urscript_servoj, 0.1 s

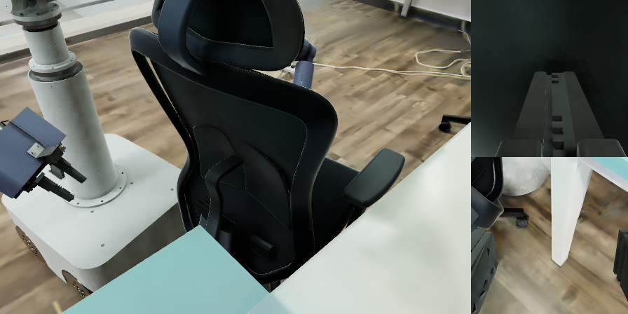R joints 9 26 3 -138 17 55 63, 374 -299 875, 63 34 -70, 48 -88 1, 41. L joints 1 83 -44 -66 -66 48 41, 619 90 796, 34 -74 -58, -91 -41 -1, 0. Camera 906 -510 1353, -46 62 -64, 80 60 0
servoj([0.1593, 0.4540, 0.0540, -2.4005, 0.2981, 0.9581, 1.0942]) # right
rq_move(129) # right
servoj([0.0192, 1.4478, -0.7724, -1.1462, -1.1485, 0.8369, 0.7147]) # left
rq_move(255) # left

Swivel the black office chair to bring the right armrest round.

rq_move(127) # right
servoj([0.0347, 1.4456, -0.7678, -1.1737, -1.1487, 0.8481, 0.7203]) # left
